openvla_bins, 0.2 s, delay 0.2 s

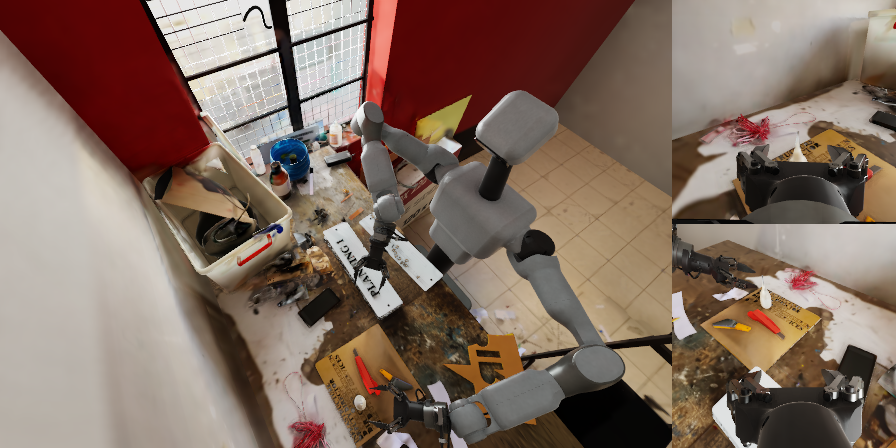R 114 231 1045, -20 94 28, -96 -25 15, 88. L 109 575 908, -90 13 42, 12 -85 51, 88. Camera 1193, 0 -52 -86

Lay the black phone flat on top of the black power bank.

128 128 128 128 128 128 255 135 126 122 128 128 128 255
